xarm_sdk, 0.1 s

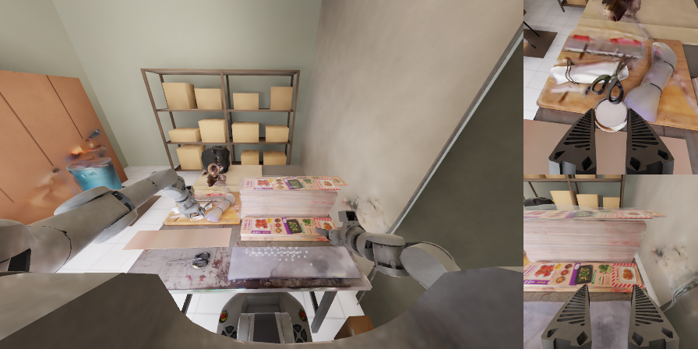R 246 -298 166, 77 -1 -64, -1 -100 0, 99. L 441 406 72, 42 5 -91, 14 -99 1, 76. Base. Camera -237 23 718, 88 -2 -47, -1 -100 1
right.set_servo_cartesian([245.6, -298.3, 165.7, 180.0, -50.0, -0.6])
right.set_gripper_position(700)
left.set_servo_cartesian([440.9, 405.8, 72.3, 179.3, -24.9, 8.5])
left.set_gripper_position(538)
base.move(0.0, 0.0, 0.0)

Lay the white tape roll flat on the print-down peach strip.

right.set_gripper_position(708)
left.set_servo_cartesian([434.6, 406.3, 72.5, 179.3, -24.9, 8.5])
left.set_gripper_position(498)
base.move(-0.2, 0.0, 0.0)
